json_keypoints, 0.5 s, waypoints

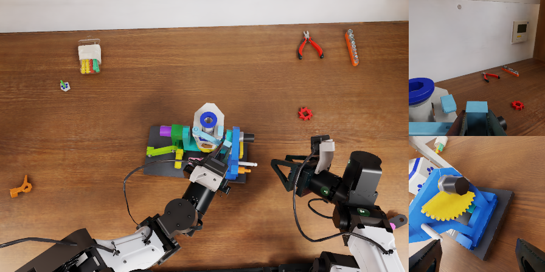R 260 -167 133, 62 65 -44, 34 -73 -59, 61. L 271 -24 212, 85 -52 4, -52 -86 -1, 15. Camera 33 35 906, 36 -2 -93, -4 -100 1
{"right": {"points": [185.6, -244.8, 186.3, 246.7, -137.7, 157.4, 274.1, -196.9, 109.5]}, "left": {"points": [168.3, 38.3, 206.8, 261.7, -38.9, 211.8, 279.8, -8.9, 212.2]}}

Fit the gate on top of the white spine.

{"right": {"points": [185.0, -244.3, 186.0, 246.2, -137.2, 156.9, 273.5, -196.9, 108.7]}, "left": {"points": [172.4, 13.2, 210.2, 280.6, -39.3, 216.1, 287.8, -20.7, 216.0]}}
